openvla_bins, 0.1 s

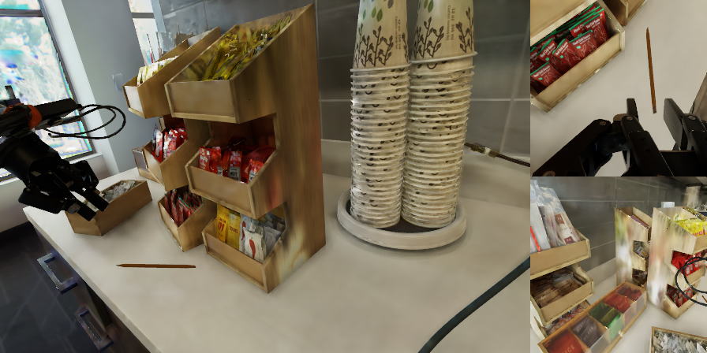R -312 59 525, 73 66 18, -16 42 -89, 31. Camera 329, -12 -92 -38

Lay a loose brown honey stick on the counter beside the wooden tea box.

129 128 128 128 128 128 89
